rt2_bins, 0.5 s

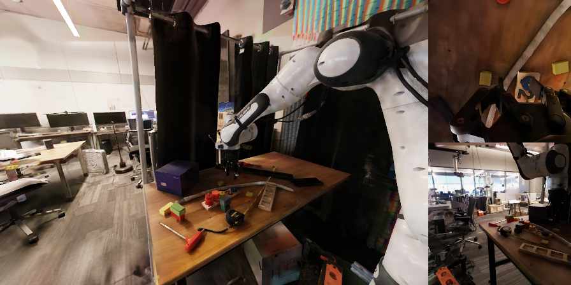R 609 -97 74, 2 -3 -100, -100 4 -2, 50. Camera 135 471 457, 71 -66 -24, -69 -72 -3

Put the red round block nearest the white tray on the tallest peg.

0 141 44 127 128 128 128 101
